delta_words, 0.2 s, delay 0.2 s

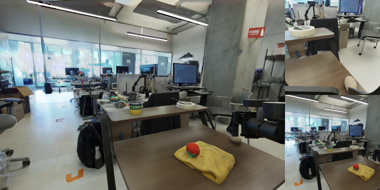R 426 242 522, 3 17 99, 100 -2 -3, 64. Camera 342, 1 18 98, 100 -3 0

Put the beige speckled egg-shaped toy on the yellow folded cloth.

R right 34 down 24 near 3 tipnear 1 cw 5 tipleft 1 close 1
